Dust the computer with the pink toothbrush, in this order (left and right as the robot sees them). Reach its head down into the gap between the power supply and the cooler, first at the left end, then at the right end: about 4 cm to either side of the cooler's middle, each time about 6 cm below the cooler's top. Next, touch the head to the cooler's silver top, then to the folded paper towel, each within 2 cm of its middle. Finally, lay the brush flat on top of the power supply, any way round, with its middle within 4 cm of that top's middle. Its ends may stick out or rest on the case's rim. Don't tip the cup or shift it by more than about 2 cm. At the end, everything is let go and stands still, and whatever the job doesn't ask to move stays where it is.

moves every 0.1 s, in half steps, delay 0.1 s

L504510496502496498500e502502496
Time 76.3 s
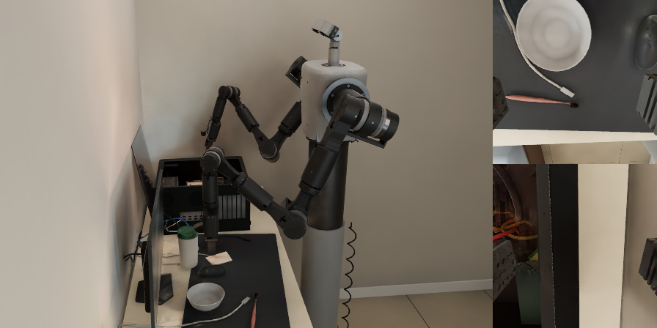C520 R453684798470595496488501599080e526673765 L474699587499600500492500600080e541679591

R498496496 L514538483507484491500e514506485
R498496496 L532570467514468479500e526508469
R498498496 L549594453521454472500e537510456
L567610443526442467500e548512447
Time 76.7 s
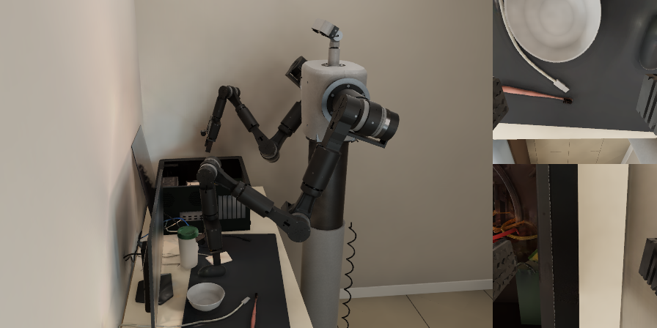C520 R453684798470595496488501599080e526673765 L478709583509599510475493597080e545680587

L581614438530430461500e555510440
L585602437531424459500e559506436
L585586439530420461500e561504436
L577568440530418463500e561500442
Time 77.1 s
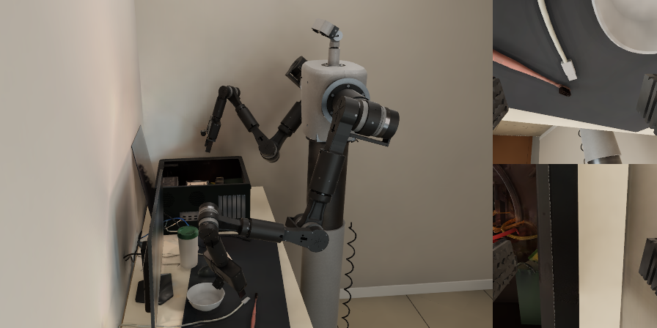C520 R453684798470595496488501599080e526673765 L494731573522588542427486567080e556682574

L565550443528424465500e552496447
L550534449523436470500e543494456
L535520460518450480500e536496468
L521512476511470489500e522498482
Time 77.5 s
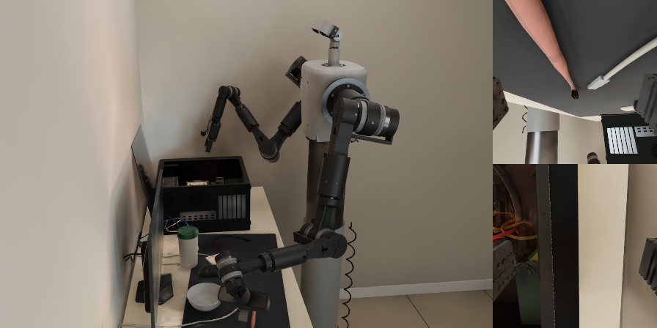C520 R453684798470595496488501599080e526673765 L505740563511572569402497519080e565681564

L509508489502490496500e509500493
L502504496
hold
hold
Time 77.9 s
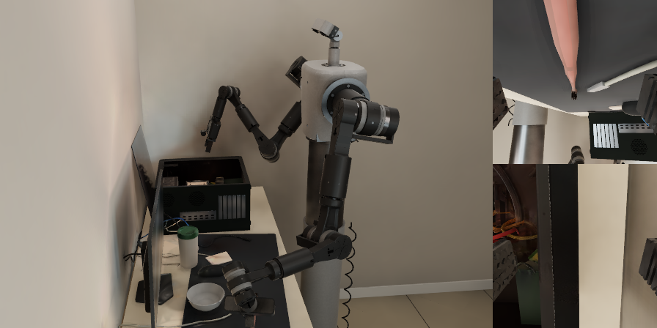C520 R453684798470595496488501599080e526673765 L507740561507569572401500510080e568681562

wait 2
L500504498500498498460
L500504496500498498460
L500504498500500500466
L500504496500498500484
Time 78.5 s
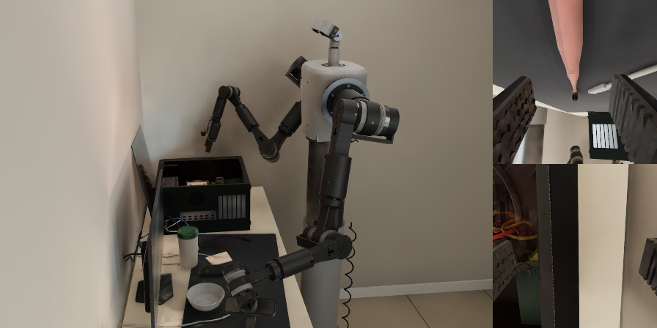C520 R453684798470595496488501599080e526673765 L507741561507569572400501510041e568681562

L500504496500498500494
L500504496
L500504496
L501502494
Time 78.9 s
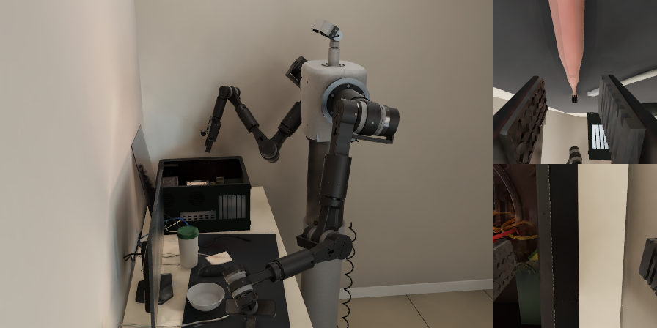C520 R453684798470595496488501599080e526673765 L508742560507569572400501509031e568681562

L500502496
L500504496500498500500
L500504496
L500504496
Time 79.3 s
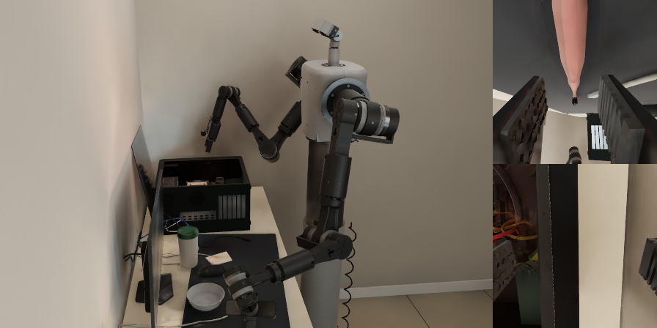C520 R453684798470595496488501599080e526673765 L508743559506569572400501508031e568681561

L500504496
L501502494500498498500
L501502494
L500504496
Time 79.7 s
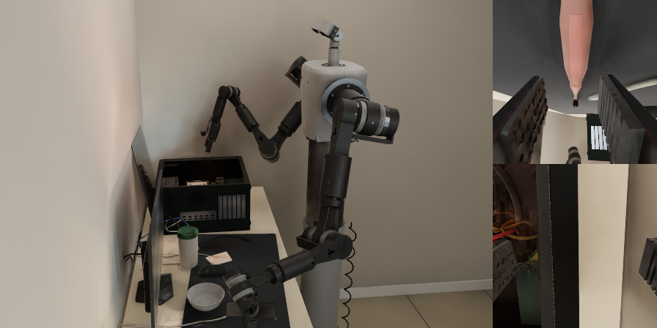C520 R453684798470595496488501599080e526673765 L508743558506569572400501508031e568680561

L500504496
L500504496
L498504496500498500500
L498502496
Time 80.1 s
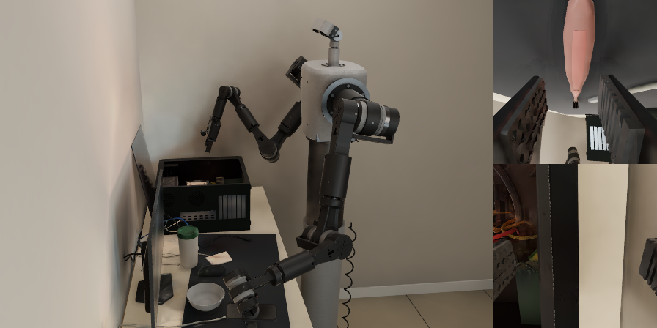C520 R453684798470595496488501599080e526673765 L508744558506569572400501507031e568680560

L500502496
L500504498
L500506498
L500506498
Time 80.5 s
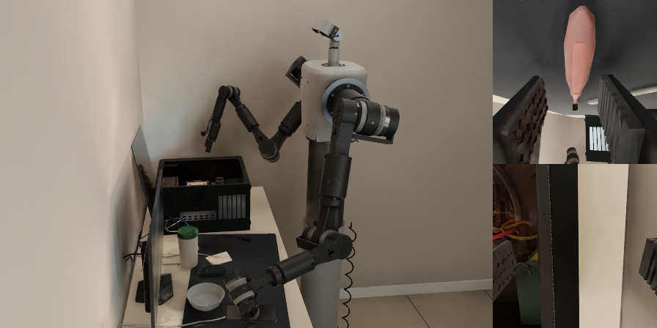C520 R453684798470595496488501599080e526673765 L508745557506569572400501507031e568680560

L500504500
L500504500
L500506500
L500506500
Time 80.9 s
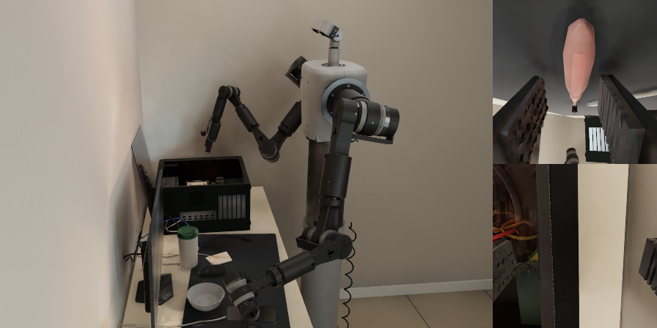C520 R453684798470595496488501599080e526673765 L508746557505569572400501506031e568680560

L500504500
L500504498
L500506498
L500506500
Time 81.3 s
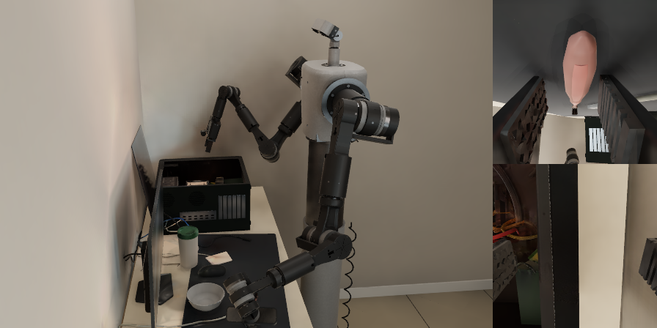C520 R453684798470595496488501599080e526673765 L508746557505569572400501507031e568680560

L500500500
L500500500
hold
hold
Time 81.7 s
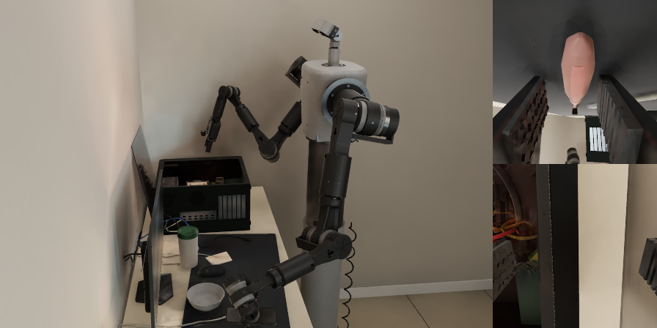C520 R453684798470595496488501599080e526673765 L508746557505569573400501507030e567680560

L500500500500500500470
L500500500500500500470
L500502500500500500486
L500500500500500500489
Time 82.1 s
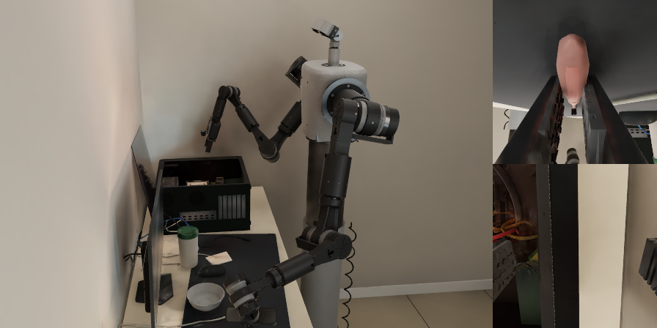C520 R453684798470595496488501599080e526673765 L508746557505569572400500507012e567680560

L500500500500500500489
L500500500500500500489
L500484500
L500470500
L498482498
L500496500
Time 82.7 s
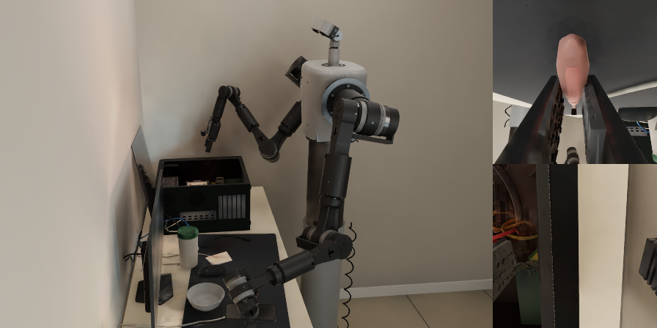C520 R453684798470595496488501599080e526673765 L508743557505569572400501507012e568680560

hold
hold
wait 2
L476494519499508508490e489500509
L414468573497530530490e456502533
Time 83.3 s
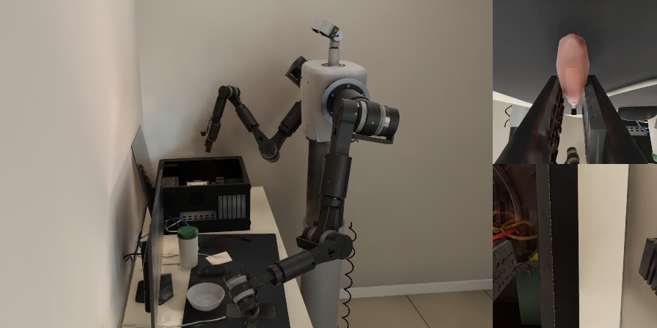C520 R453684798470595496488501599080e526673765 L507743557506570572400500508012e566680561

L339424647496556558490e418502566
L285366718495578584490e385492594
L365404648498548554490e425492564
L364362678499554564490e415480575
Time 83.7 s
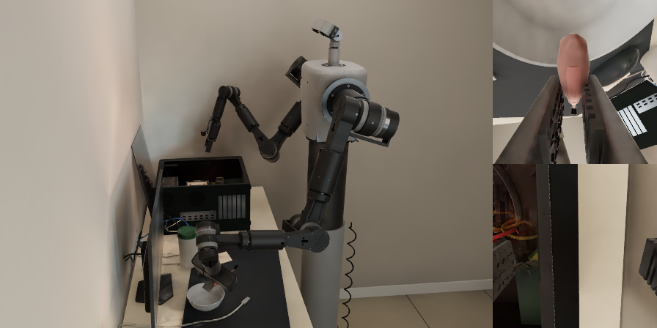C520 R453684798470595496488501599080e526673765 L476726588503574568420461546006e551679574

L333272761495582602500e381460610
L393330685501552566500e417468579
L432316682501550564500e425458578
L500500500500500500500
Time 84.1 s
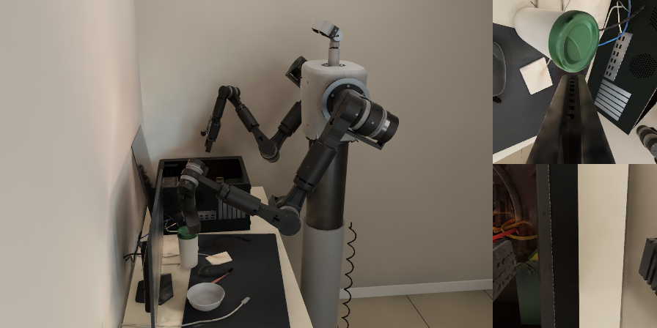C520 R453684798470595496488501599080e526673765 L451691627492574567476433571000e535674589

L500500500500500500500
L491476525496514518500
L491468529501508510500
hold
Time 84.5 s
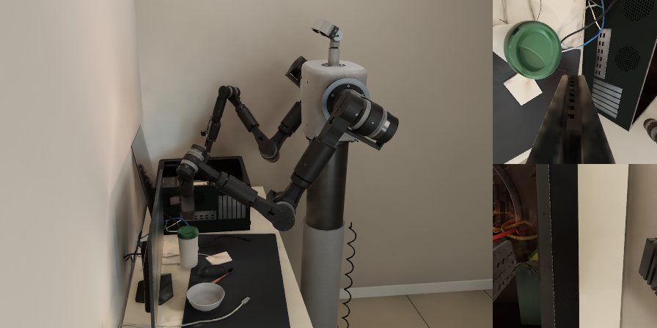C520 R453684798470595496488501599080e526673765 L449685633490573568486432572000e532672592

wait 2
L505510492496496498536
L509518487492494495536
L512522485492494495523
L514522485493492493500
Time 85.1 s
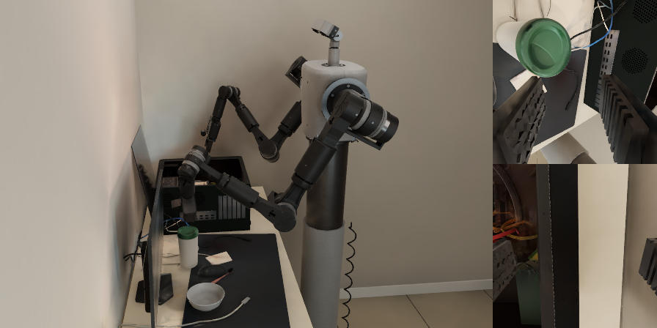C520 R453684798470595496488501599080e526673765 L450688631490576565482435574035e533673592

L514522485493492493500
L511522487494494495500
L509516491496496496500
L509516491494494495500
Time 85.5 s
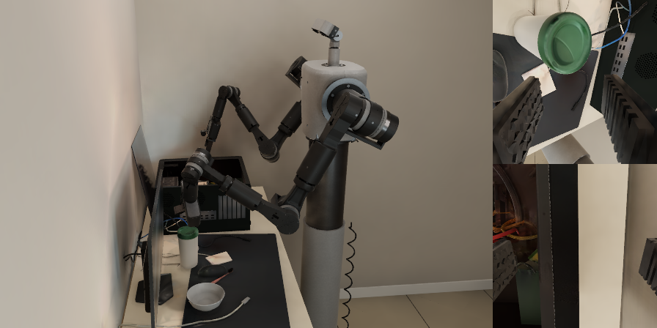C520 R453684798470595496488501599080e526673765 L452692628490579561476439575036e535675592

L509520487492492495500
L513522487494494495500
L513522487494494495500
L512522485493492493500
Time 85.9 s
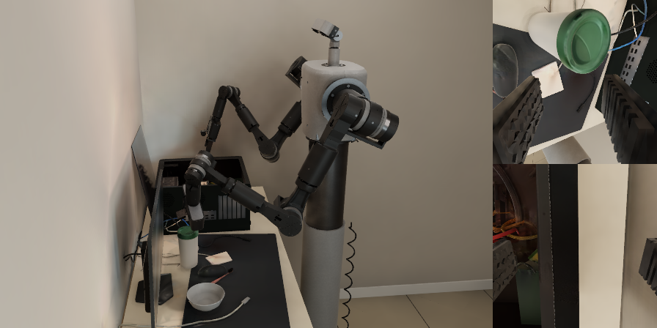C520 R453684798470595496488501599080e526673765 L455696625490582556469444577036e538677592

L512522485493492493500
L509516491494496497500
L509516493494496495500
L511522489495494493500
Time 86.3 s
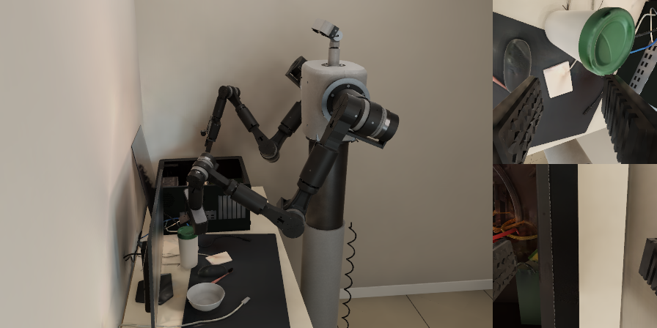C520 R453684798470595496488501599080e526673765 L457700623490585551464449578036e540678591

L511524487494492495500
L512524485492492495500
L511522487493494493500
L511522489493494493500
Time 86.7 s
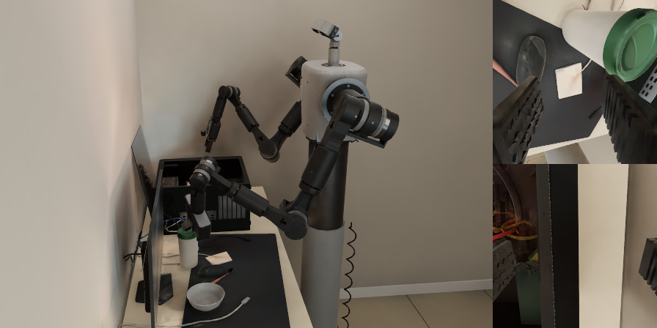C520 R453684798470595496488501599080e526673765 L459705620491588547457455578036e542679591

L507516493494496497500
L509518493496494496500
L509522489495492493500
L509524487492494495500
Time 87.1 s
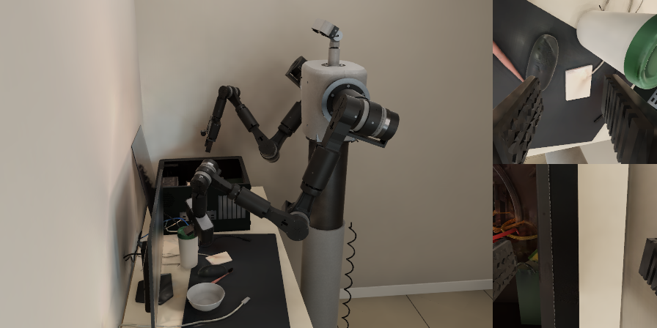C520 R453684798470595496488501599080e526673765 L461709618493590542452460578036e543680591

L511524489492494495500e509508513
L511526489493492493500e509508513
L511524491495492493500
L509516495496496496500
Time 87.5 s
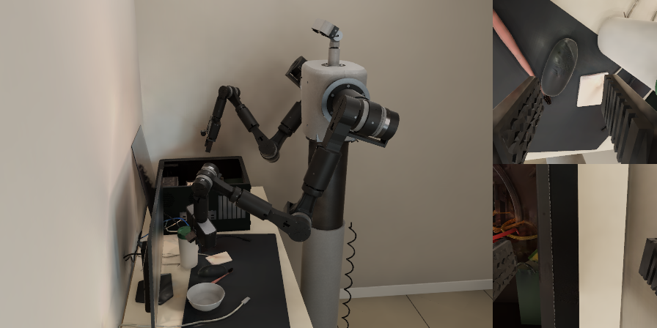C520 R453684798470595496488501599080e526673765 L463714614494593536446467577036e545682592

L507518495494496495500
L507524491492494495500
L509526491494492495500
L509526491495492493500
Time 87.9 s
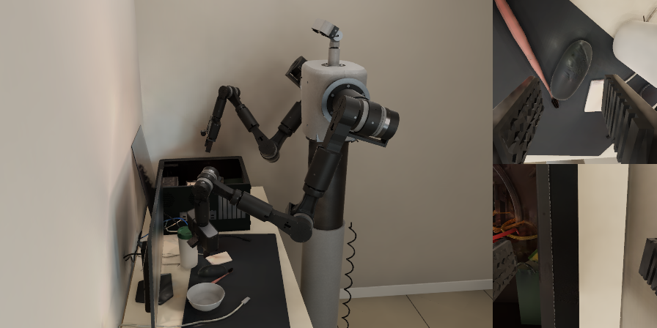C520 R453684798470595496488501599080e526673765 L464719612496595532441472576036e546682592

L509526491493494493500
L509524491492494495500
L507518495494494495500
L504520496496494496500
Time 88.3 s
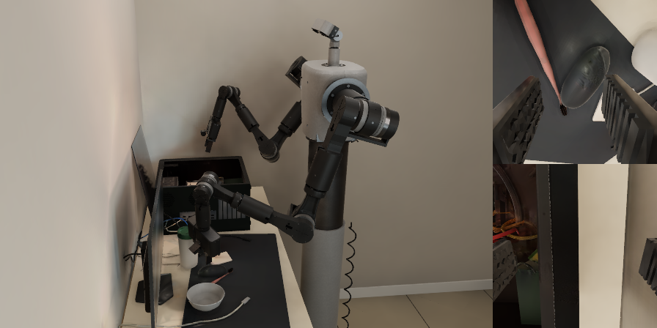C520 R453684798470595496488501599080e526673765 L466724610499596527436479574036e548683593

L505524494494494495500
L507526495493494493500
L507526495493494493500
L507524495494494495500
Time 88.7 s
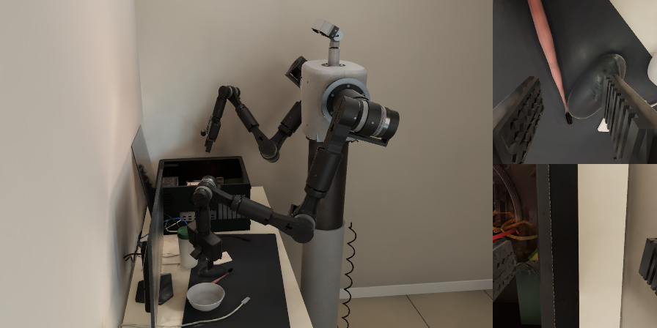C520 R453684798470595496488501599080e526673765 L467729608501598522432485572036e548684593

L506522497494494495500
L506520497494494495500
L502518498496496496500
L502518498496496496500
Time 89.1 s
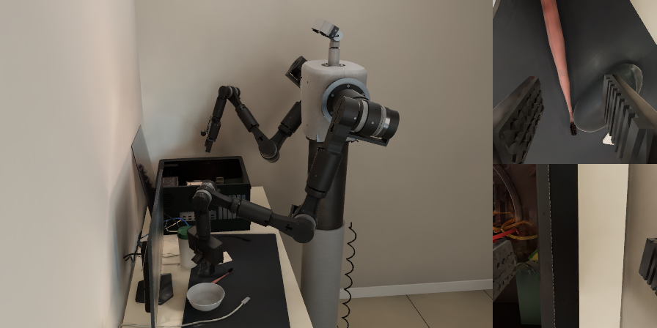C520 R453684798470595496488501599080e526673765 L468734607504598518428490569036e549684594

L502516498496496498500
L502514500496496498500
L500512500
L500510500498498498500
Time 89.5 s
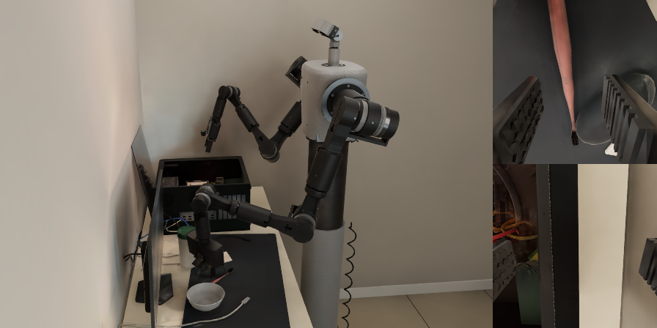C520 R453684798470595496488501599080e526673765 L468737607506599515426494567036e548684595

L502508500496496498500
L500508500
L500508500498498498500
L502508500
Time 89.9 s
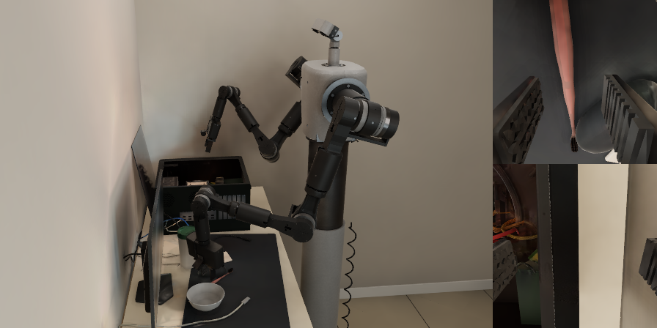C520 R453684798470595496488501599080e526673765 L469739606507599514424496565036e548684595

L502508500
L500506500498498498500
L500504500
L500504500
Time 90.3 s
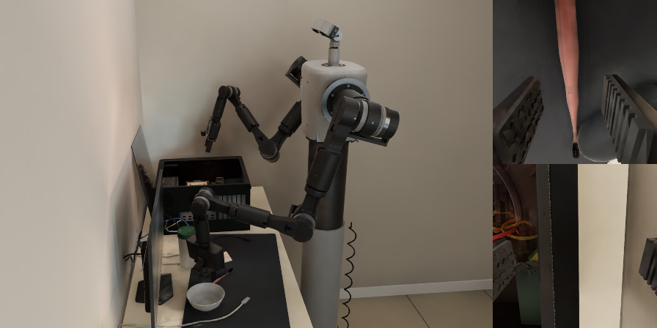C520 R453684798470595496488501599080e526673765 L469741606508599513424498564036e548684596

L500504500
L500504500498498500500
L500504500
L500504500
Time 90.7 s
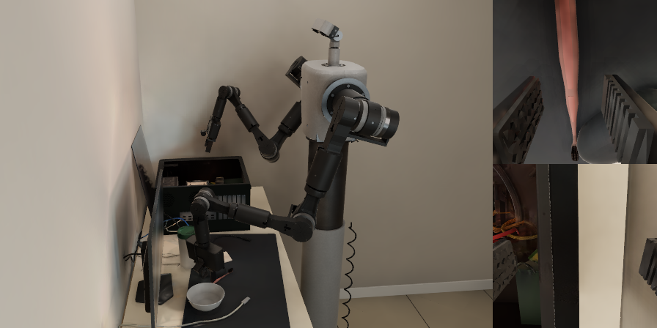C520 R453684798470595496488501599080e526673765 L469741606508599512423499564036e548684596

L500506500498498498500
L500506500
L500504502e499498490
L500504500e499498488
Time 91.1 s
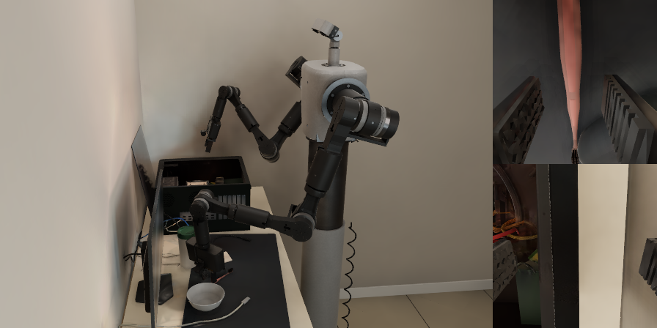C520 R453684798470595496488501599080e526673765 L469743607509599511422500563036e548684596

L500502498498500500500
hold
hold
hold
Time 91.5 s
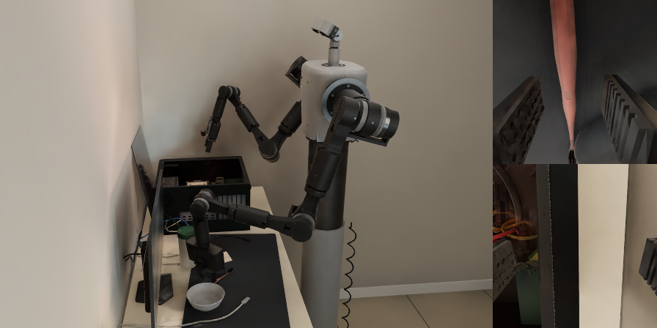C520 R453684798470595496488501599080e526673765 L469743607509599511422500563036e548684595

hold
L500502500500500500494
L500504498500498498494
L500504498
L498504498
L500504498
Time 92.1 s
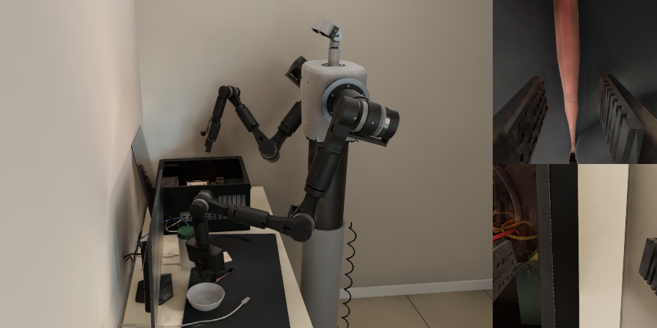C520 R453684798470595496488501599080e526673765 L469744607510599511422501562031e547684595

L500504498500498500500
L500504498
L500504496
L500504498
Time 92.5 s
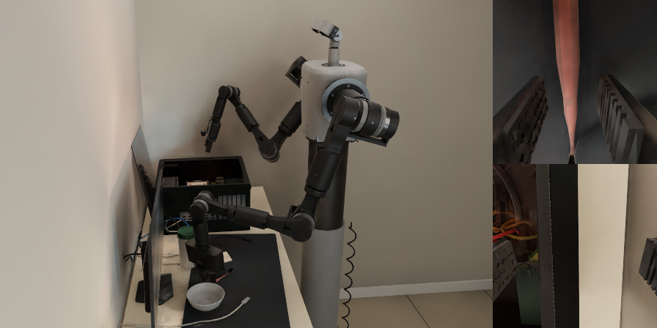C520 R453684798470595496488501599080e526673765 L469744606510599511421501562031e547684595

L500504498500498500500
L500504496
L500504498
L500504498
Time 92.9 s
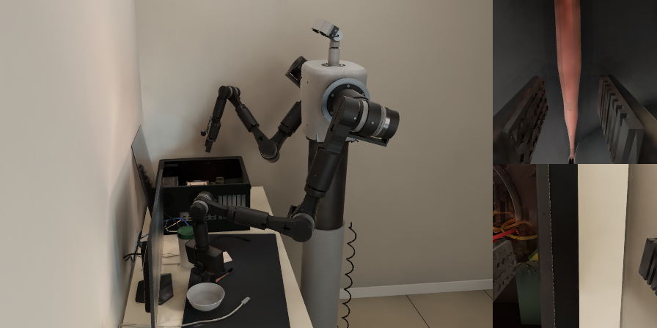C520 R453684798470595496488501599080e526673765 L469745606509599511421501561031e547684595

L500504498
L500506500
L500506500
L500504500
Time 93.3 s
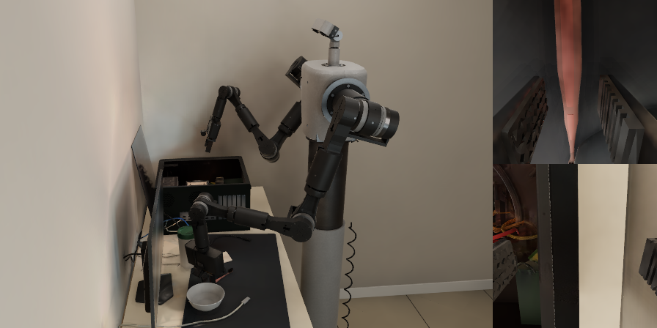C520 R453684798470595496488501599080e526673765 L469746606509599511421501561031e547684595

L500504500
L502506500
L502506500
L500506500
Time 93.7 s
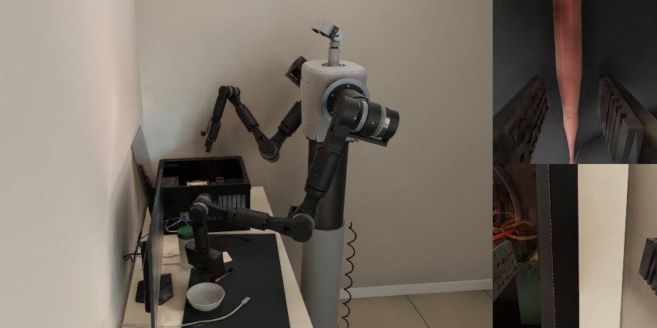C520 R453684798470595496488501599080e526673765 L469747606509599511421501561031e548684595

L500506500
L500506498
L500504500
L500504500
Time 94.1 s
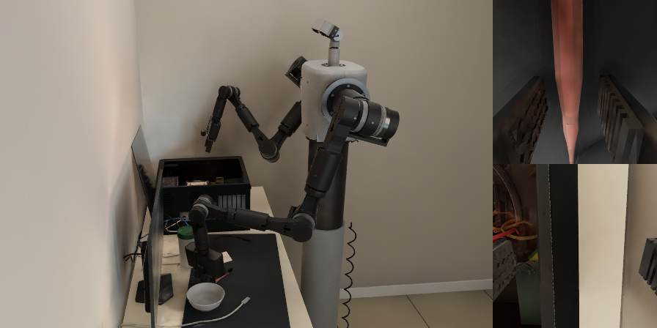C520 R453684798470595496488501599080e526673765 L469748606509599511421501561031e548684595

L500506500
L502506500
L500500500
hold
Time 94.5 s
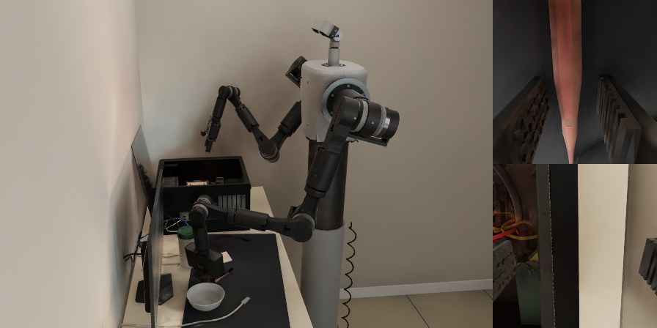C520 R453684798470595496488501599080e526673765 L469748606509599511421501561030e548684595

hold
L502498500
L502496500
hold
L502500500500500500470
L502502500500500500470
L500502500500500500487
L500500500500500500489
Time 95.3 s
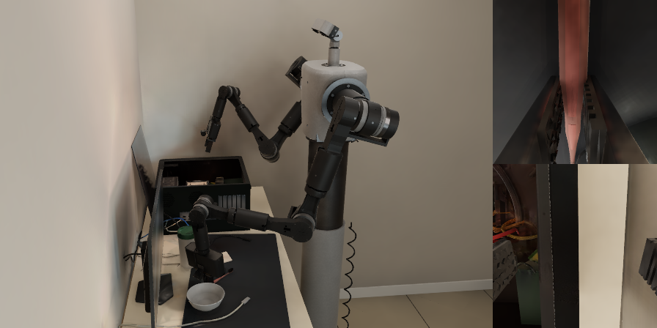C520 R453684798470595496488501599080e526673765 L469748606509599511421501561012e548684595

L500500500500500500489
L500500500500500500489
L502490496
L507480495
L504488496
hold
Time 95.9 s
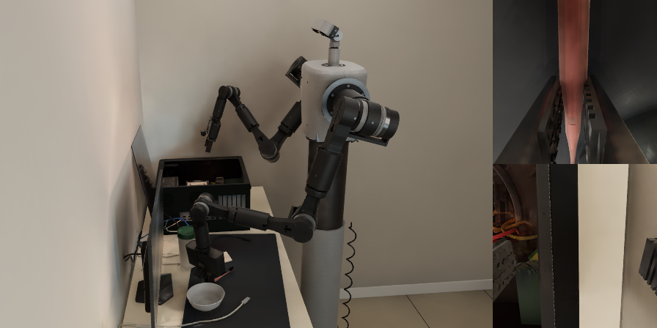C520 R453684798470595496488501599080e526673765 L470746605509599511421501561012e548684595

hold
hold
L509500507
L521500512500498500490
L524500517
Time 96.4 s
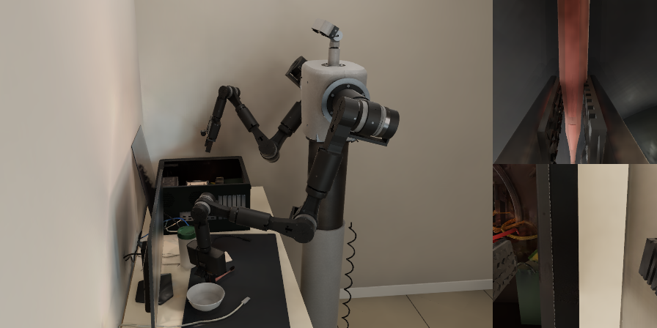C520 R453684798470595496488501599080e526673765 L471746605509599511420501561012e550685595

L524502517500498500490
L521502514
L523502515500494500490
L523500515500492500490
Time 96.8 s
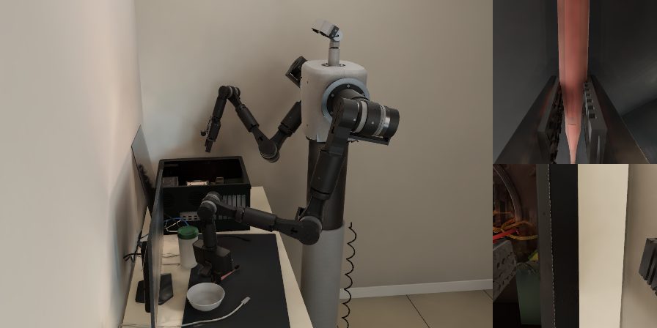C520 R453684798470595496488501599080e526673765 L476746608509599510419501559012e554687597

L524502517502492500490
L524502517502490500490
L526502517500492500490
L519502512500496500490e517506496
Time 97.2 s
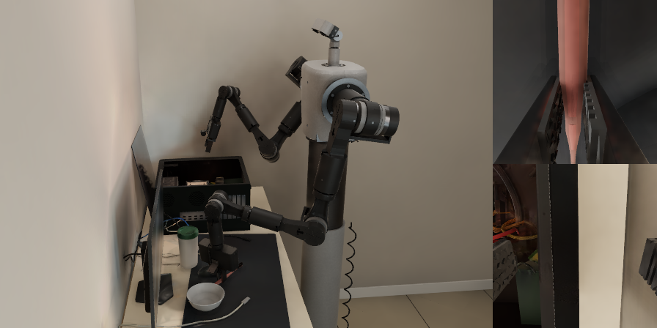C520 R453684798470595496488501599080e526673765 L481746611508599511415501553012e559689599

L519502512500492500490e517506494
L523500513500490500490
L527502515502490498490
L524504517500488500490
